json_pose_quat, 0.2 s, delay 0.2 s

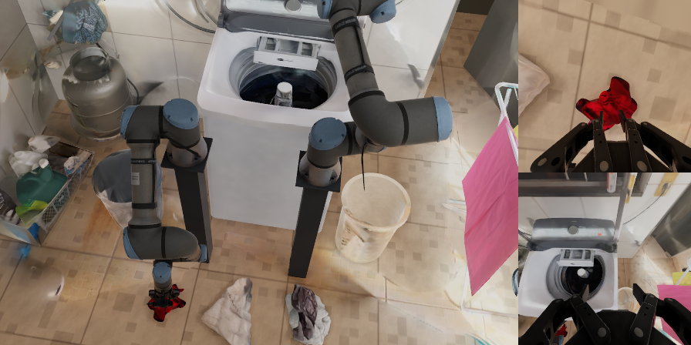R 381 -299 1277, 48 2 -88, 3 -100 0, 88. L -306 349 115, -2 8 -100, -23 97 8, 35. Camera -1080 -152 2264, 59 7 -80, 15 -99 3
{"right": {"position": [0.381, -0.299, 1.277], "rotation": [0.004, -0.969, -0.014, -0.246], "gripper": 0.088}, "left": {"position": [-0.306, 0.349, 0.115], "rotation": [0.003, 0.115, -0.993, -0.041], "gripper": 0.035}}

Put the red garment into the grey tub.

{"left": {"position": [-0.306, 0.345, 0.110], "rotation": [0.002, 0.079, -0.996, -0.047]}}
